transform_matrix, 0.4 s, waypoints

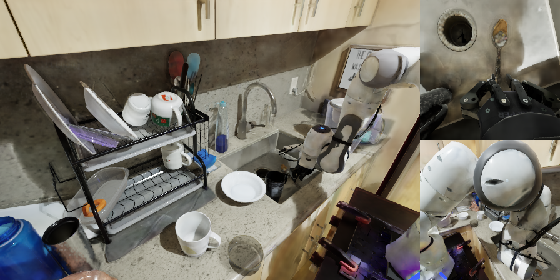R 425 -330 36, 14 -10 -99, -57 -83 0, 36. Camera 223 600 790, 57 -64 -52, -75 -66 -2
matrix: 0.813 -0.565 0.139 0.425 -0.556 -0.825 -0.099 -0.330 0.171 0.004 -0.985 0.036; gripper: 0.036

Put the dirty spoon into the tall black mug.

matrix: 0.810 -0.570 0.138 0.427 -0.561 -0.822 -0.099 -0.328 0.170 0.003 -0.985 -0.003; gripper: 0.037
